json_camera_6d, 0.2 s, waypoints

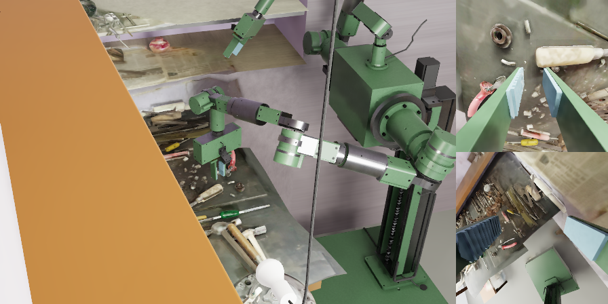R 13 -349 2130, -55 75 37, 31 -23 92, 86. L -31 67 1923, 0 82 57, -77 37 -52, 25. Camera 1220, 0 -82 -58
{"right": {"position": [0.013, -0.349, 2.130], "rotation": [-0.777, -0.619, 0.111, 0.311, -0.225, 0.923], "gripper": 0.086}, "left": {"position": [-0.031, 0.067, 1.923], "rotation": [0.634, 0.443, -0.634, -0.773, 0.367, -0.517], "gripper": 0.025}}

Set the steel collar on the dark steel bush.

{"right": {"position": [0.013, -0.349, 2.130], "rotation": [-0.777, -0.620, 0.111, 0.311, -0.225, 0.923], "gripper": 0.086}, "left": {"position": [-0.106, 0.075, 1.934], "rotation": [0.179, 0.563, -0.807, -0.984, 0.107, -0.143], "gripper": 0.025}}
